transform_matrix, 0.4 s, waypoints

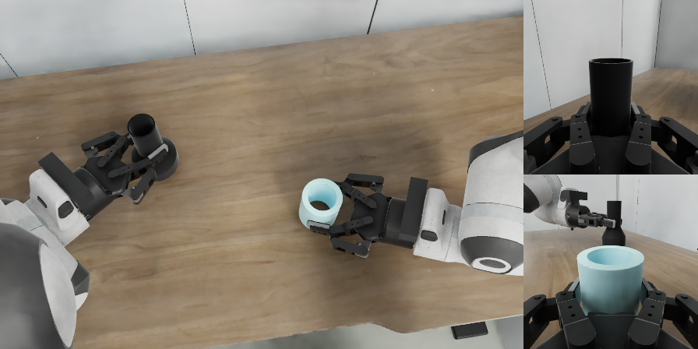R 440 -92 56, 42 89 -18, 91 -42 0, 61. L 578 176 90, 61 -78 -9, -79 -62 0, 41. Camera 173 46 848, 39 -6 -92, -14 -99 0
right matrix: 0.076 0.906 0.416 0.440 0.160 -0.423 0.892 -0.092 0.984 -0.001 -0.177 0.056; gripper: 0.061
left matrix: 0.057 -0.788 0.614 0.578 -0.074 -0.616 -0.784 0.176 0.996 0.000 -0.093 0.090; gripper: 0.041

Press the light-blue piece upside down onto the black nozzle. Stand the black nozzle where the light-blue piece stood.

right matrix: 0.075 0.905 0.419 0.443 0.157 -0.425 0.891 -0.090 0.985 -0.001 -0.174 0.074; gripper: 0.021
left matrix: 0.054 -0.810 0.584 0.575 -0.067 -0.586 -0.808 0.157 0.996 0.004 -0.086 0.093; gripper: 0.001
